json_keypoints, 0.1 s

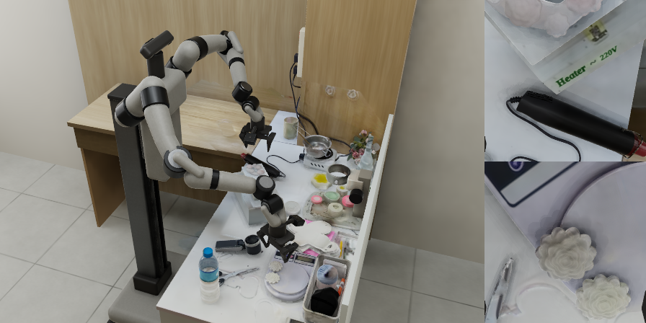R 535 -257 106, 1 1 -100, 87 -49 0, 89. L 310 184 208, 1 0 -100, -100 -3 -1, 89. Camera 863 -1439 1310, -29 77 -56, 93 36 0
{"right": {"points": [534.6, -257.7, 226.0, 488.0, -229.9, 105.9, 583.0, -283.2, 106.1]}, "left": {"points": [308.8, 183.9, 328.4, 255.7, 182.4, 207.6, 365.1, 185.7, 209.1]}}

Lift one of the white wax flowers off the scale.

{"right": {"points": [533.9, -256.6, 209.9, 490.5, -231.7, 89.7, 578.5, -281.0, 90.0]}}
